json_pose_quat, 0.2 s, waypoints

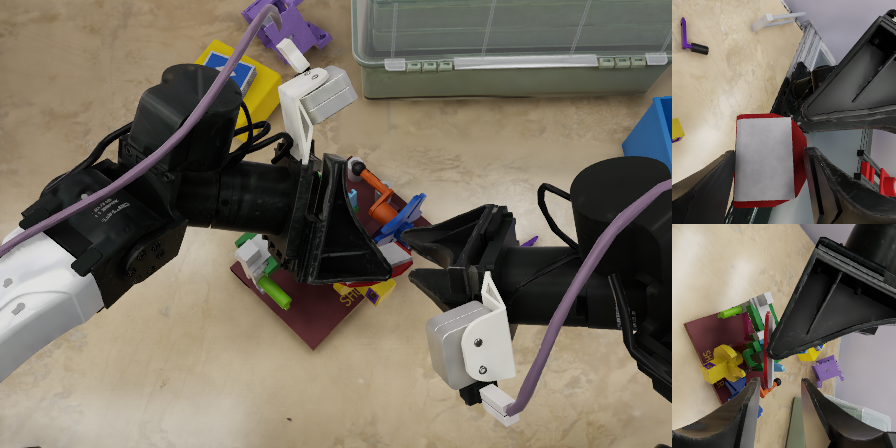R 194 -58 288, 15 90 -42, 68 21 70, 33. L 211 -17 266, 5 -91 -40, -61 -35 71, 57. Camera 1 1 849, 38 1 -93, 0 -100 -1
{"right": {"position": [0.194, -0.058, 0.288], "rotation": [0.140, -0.350, -0.765, -0.522], "gripper": 0.033}, "left": {"position": [0.211, -0.017, 0.266], "rotation": [0.509, 0.796, -0.261, 0.196], "gripper": 0.057}}

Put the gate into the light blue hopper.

{"right": {"position": [0.196, -0.047, 0.271], "rotation": [0.144, -0.362, -0.767, -0.509], "gripper": 0.034}, "left": {"position": [0.211, -0.018, 0.265], "rotation": [0.508, 0.799, -0.259, 0.194], "gripper": 0.016}}
